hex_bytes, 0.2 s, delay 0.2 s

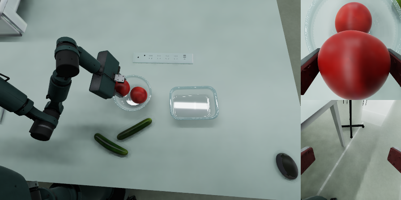R 57 655 -381, 71 62 34, 41 2 -91, 86. L -159 652 284, 34 94 -4, -12 0 -99, 65. Camera 762, -6 94 33, 100 6 0

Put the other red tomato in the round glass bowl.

8008008008008008000007D080D884800800800465
